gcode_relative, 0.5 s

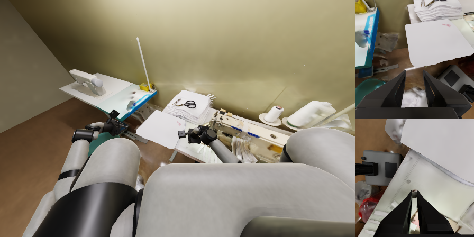R 413 -10 46, 3 29 -96, 99 9 5, 10. L 475 433 148, 58 -44 -68, -61 -79 -1, 39. Base. Camera 63 61 669, 68 2 -74, 0 -100 -2

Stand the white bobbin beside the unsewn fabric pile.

T1 G91 G1 X55.7 Y-5.5 Z0.7 A-4.0 B1.7 C-7.1 S0.0
T2 G91 G1 X0.0 Y0.0 Z0.0 A0.0 B0.0 C0.0 S39.6
